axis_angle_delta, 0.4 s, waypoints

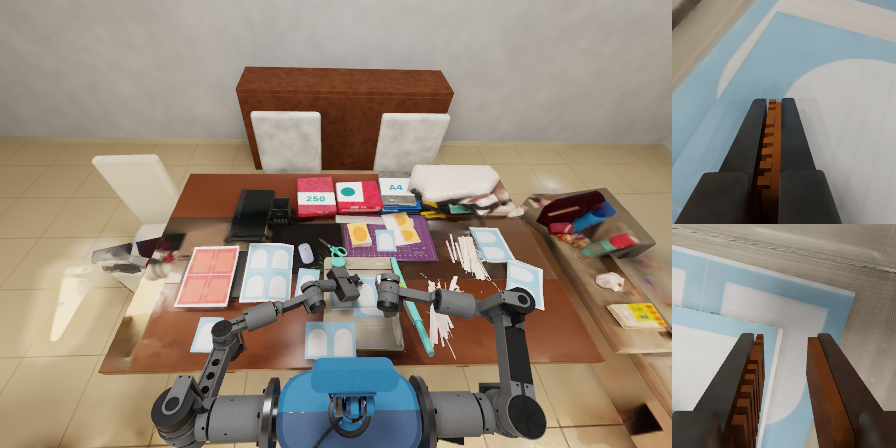R 377 -177 129, 16 -12 -98, -97 -19 -14, 14. L 494 -96 61, 35 -72 -60, -90 -43 -1, 0. Camera -64 48 1156, 63 -3 -78, -2 -100 3

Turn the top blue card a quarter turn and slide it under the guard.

right position: -3.4 -1.4 6.6; rotation: 0.18 0.01 -0.98 49.0; gripper: 3.6
left position: -1.0 -2.7 0.0; rotation: -0.85 -0.29 0.44 2.2
